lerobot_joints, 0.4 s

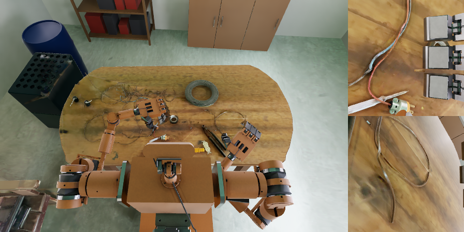R joints 89 -79 -132 -104 -102 85 104, 388 -363 134, 50 20 -84, -8 98 19, 92, tips -131 -37 143, -198 -143 126, -174 -174 123, -149 -200 110. L joints -110 -77 -80 86 -94 -64 -106, 467 111 125, -17 13 -98, 89 -41 -21, 35, tips -134 62 126, -131 103 124, -106 129 121, -81 153 114. Camera -196 -31 1283, 53 3 -85, 1 -100 -3
{"right_j1.pos": 89.2, "right_j2.pos": -79.2, "right_j3.pos": -131.7, "right_j4.pos": -104.5, "right_j5.pos": -102.5, "right_j6.pos": 85.1, "right_j7.pos": 104.2, "right_grip.pos": 81, "right_thumb_x.pos": -130.8, "right_thumb_y.pos": -37.3, "right_thumb_z.pos": 143.1, "right_index_x.pos": -197.6, "right_index_y.pos": -143.5, "right_index_z.pos": 125.5, "right_middle_x.pos": -173.8, "right_middle_y.pos": -173.6, "right_middle_z.pos": 123.4, "right_ring_x.pos": -148.6, "right_ring_y.pos": -200.0, "right_ring_z.pos": 110.2, "left_j1.pos": -109.6, "left_j2.pos": -76.8, "left_j3.pos": -80.1, "left_j4.pos": 86.0, "left_j5.pos": -94.2, "left_j6.pos": -64.4, "left_j7.pos": -106.0, "left_grip.pos": 29, "left_thumb_x.pos": -134.4, "left_thumb_y.pos": 62.2, "left_thumb_z.pos": 126.3, "left_index_x.pos": -130.9, "left_index_y.pos": 103.3, "left_index_z.pos": 124.4, "left_middle_x.pos": -106.2, "left_middle_y.pos": 128.5, "left_middle_z.pos": 121.3, "left_ring_x.pos": -81.4, "left_ring_y.pos": 152.7, "left_ring_z.pos": 113.5}

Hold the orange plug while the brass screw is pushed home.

{"right_j1.pos": 88.7, "right_j2.pos": -82.8, "right_j3.pos": -126.8, "right_j4.pos": -110.7, "right_j5.pos": -95.5, "right_j6.pos": 75.9, "right_j7.pos": 92.9, "right_grip.pos": 72, "right_thumb_x.pos": -131.3, "right_thumb_y.pos": -39.6, "right_thumb_z.pos": 141.6, "right_index_x.pos": -187.0, "right_index_y.pos": -136.1, "right_index_z.pos": 128.8, "right_middle_x.pos": -163.2, "right_middle_y.pos": -165.7, "right_middle_z.pos": 126.8, "right_ring_x.pos": -138.8, "right_ring_y.pos": -192.1, "right_ring_z.pos": 113.6, "left_j1.pos": -110.5, "left_j2.pos": -75.4, "left_j3.pos": -82.7, "left_j4.pos": 82.3, "left_j5.pos": -103.4, "left_j6.pos": -72.4, "left_j7.pos": -98.8, "left_grip.pos": 28, "left_thumb_x.pos": -134.6, "left_thumb_y.pos": 62.0, "left_thumb_z.pos": 126.3, "left_index_x.pos": -130.4, "left_index_y.pos": 103.0, "left_index_z.pos": 125.1, "left_middle_x.pos": -106.1, "left_middle_y.pos": 128.4, "left_middle_z.pos": 121.3, "left_ring_x.pos": -80.7, "left_ring_y.pos": 151.9, "left_ring_z.pos": 113.5}
